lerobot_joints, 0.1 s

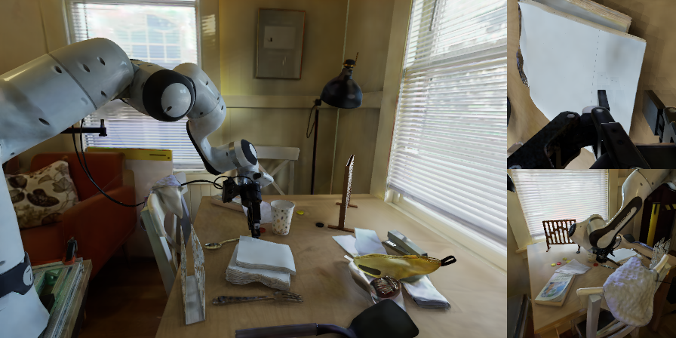R joints 18 57 16 -77 -44 92 63, 575 168 39, -16 -70 -69, 15 68 -72, 35. Camera 263 -510 438, 39 89 -23, 92 -40 2
{"j1.pos": 18.3, "j2.pos": 56.8, "j3.pos": 15.8, "j4.pos": -76.9, "j5.pos": -44.3, "j6.pos": 91.8, "j7.pos": 63.0, "grip.pos": 39}

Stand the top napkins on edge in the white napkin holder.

{"j1.pos": 17.1, "j2.pos": 56.1, "j3.pos": 15.8, "j4.pos": -79.5, "j5.pos": -44.6, "j6.pos": 95.1, "j7.pos": 63.5, "grip.pos": 39}
